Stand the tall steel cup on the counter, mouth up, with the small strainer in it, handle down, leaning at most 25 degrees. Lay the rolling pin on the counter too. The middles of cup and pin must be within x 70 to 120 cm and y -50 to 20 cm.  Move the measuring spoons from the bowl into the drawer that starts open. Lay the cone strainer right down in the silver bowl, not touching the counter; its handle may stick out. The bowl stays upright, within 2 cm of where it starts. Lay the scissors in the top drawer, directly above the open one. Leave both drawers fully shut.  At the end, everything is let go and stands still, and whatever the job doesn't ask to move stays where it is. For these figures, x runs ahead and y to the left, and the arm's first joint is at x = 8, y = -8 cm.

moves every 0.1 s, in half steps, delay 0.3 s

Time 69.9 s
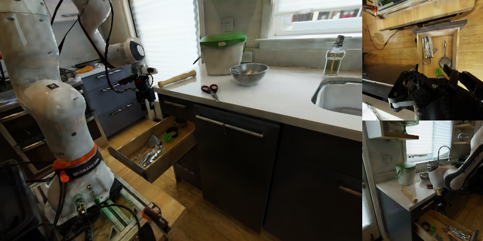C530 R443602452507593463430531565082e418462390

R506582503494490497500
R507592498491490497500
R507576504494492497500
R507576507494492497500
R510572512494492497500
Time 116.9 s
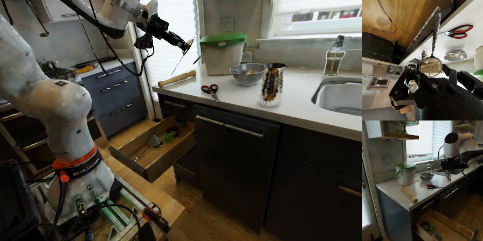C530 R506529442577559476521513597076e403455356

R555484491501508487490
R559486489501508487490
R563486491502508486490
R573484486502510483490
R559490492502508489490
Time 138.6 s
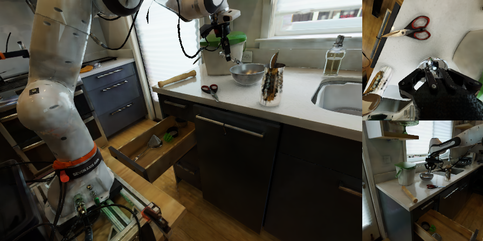C530 R548556483521597510504489599023e450478392

R412500456502472504490
R431496466503478503490
R428492466503478503490
R425492466504476501490
R418492465504474501490
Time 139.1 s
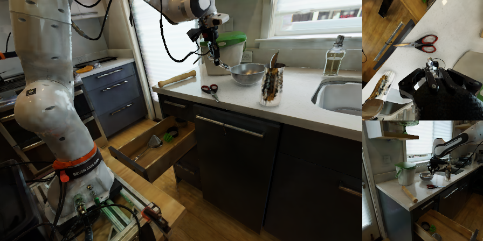C530 R533558476518598510491491599023e440468385

R437490471504480501490
R435488470503478500490
R432488470504476501490
R422488469504474501490
R441486475504480501490
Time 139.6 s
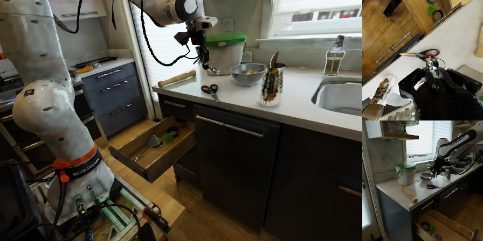C530 R519559470516598511479492597023e429461380

R438484475506478500490
R434486477506476500490
R425488474506472500490
R441486484506478500490
R439486484506478500490
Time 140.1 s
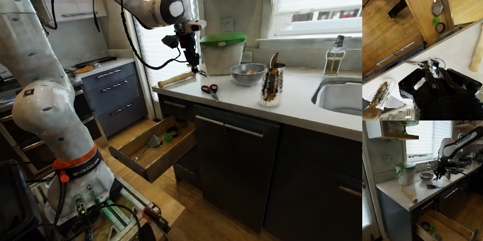C530 R505560464513598512466493594023e418457375

R433488487507476498490
R422492487508472500490
R439488495508476500490
R438490494508476500490
R435494494507474498490
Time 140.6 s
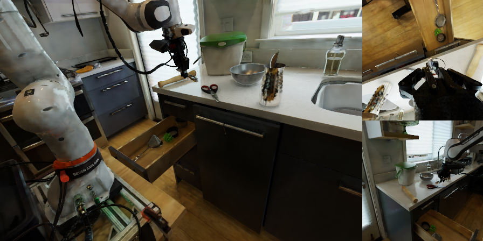C530 R491563458511599512454494588023e406455370

R426502494508470500490
R442496501510476498490
R443502502510476498490
R443510502511474497490
R435520502510472498490
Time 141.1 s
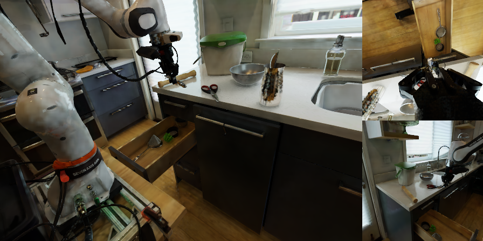C530 R477567452509599512441495581023e396455365

R449512507511476500490
R457520511513478498490
R462530517514478497490
R460546520514476497490
R470534524510480498490
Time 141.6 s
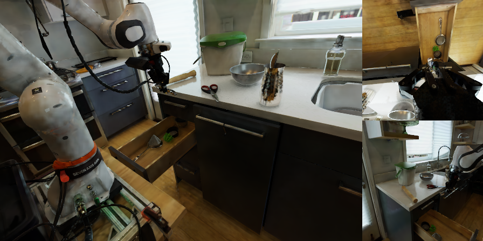C530 R466574448510599514431496573023e391456361

R481542532510482498490
R493552543513484498490
R498570550514484497490
R499558548511488500490
R505566554510490501490
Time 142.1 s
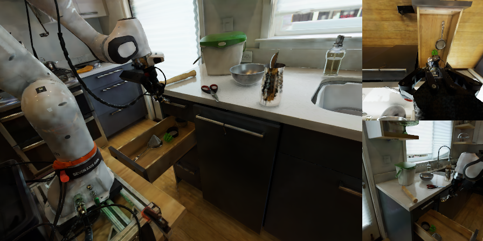C530 R460585446512598518424498565023e392456361

R513570559511492500490
R518580563513492498490
R518566557508492500490
R520574557508492500490
R528578558508494497490
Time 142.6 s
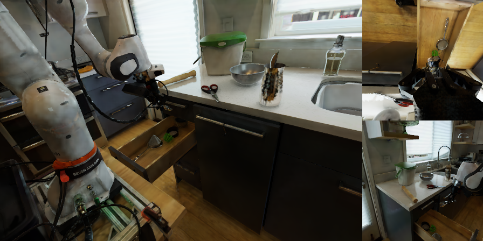C530 R460598448515596523421497562023e404456370

R535586562511496497490
R535574557507498498490e593548600
R538584560506498497490
R543588562507498496490
R549596565507496493490
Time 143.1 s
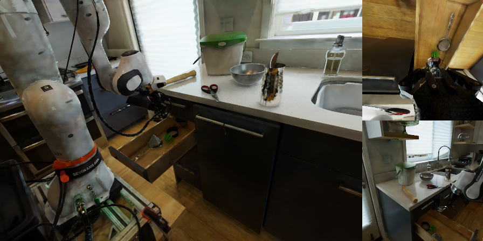C530 R460611451515595527419497558023e419460383

R546582556505496494490
R554586559504496493490
R560588564504496493490
R560578562504496493490
R566582567504496493490
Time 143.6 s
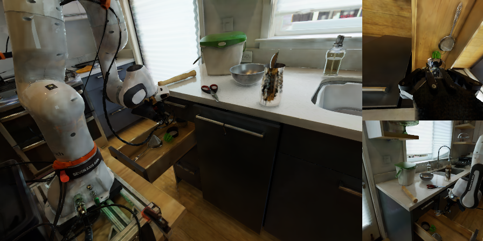C530 R462623455516594530418496558023e431469397

R570586571504496490490
R566572564504496490490
R570574568503496491490
R573574568503496491490
R570564563503496491490
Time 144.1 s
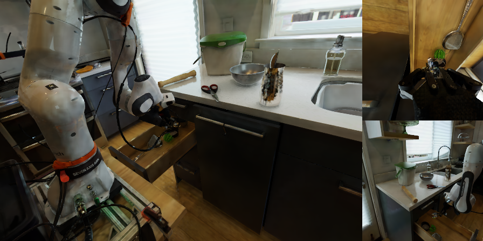C530 R468634462518593532418496557023e439480407

R567564560503496491490
R560562553503496491490
R556560549501496493490e513570545
R551554545500496492490e510564542
R547550538500498492490
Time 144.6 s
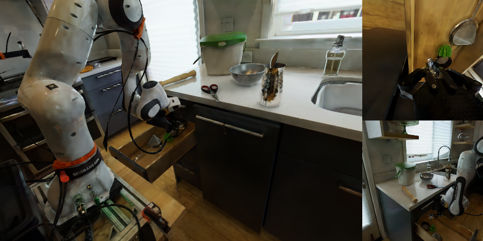C530 R473643469519592534418496557023e444489413

R540544537501500493490
R538540533501500493490
R538538530501500493490
R539536528500500494490
R539536528500500494490
